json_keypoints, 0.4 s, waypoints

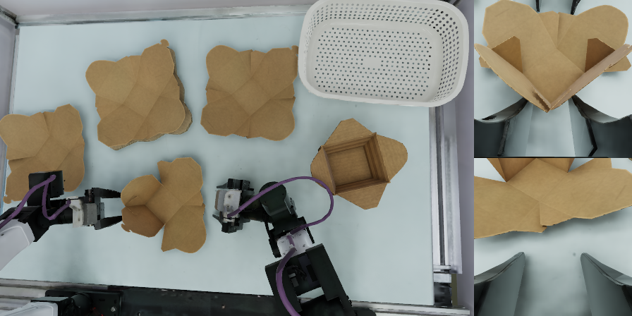R 270 -37 18, 10 96 -25, 99 -10 0, 66. L 256 170 58, 10 -95 -28, -99 -11 1, 41. Camera 295 -193 872, 10 13 -99, 2 -99 -13
{"right": {"points": [258.5, -152.5, 48.0, 227.2, -32.7, 17.7, 313.1, -41.3, 17.7]}, "left": {"points": [243.9, 284.3, 91.6, 226.0, 166.5, 57.8, 286.8, 173.3, 57.3]}}

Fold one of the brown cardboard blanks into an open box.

{"right": {"points": [255.7, -155.8, 48.0, 224.1, -35.9, 17.9, 310.4, -44.7, 17.4]}, "left": {"points": [243.7, 284.3, 91.6, 226.2, 166.5, 57.9, 286.1, 173.3, 57.2]}}
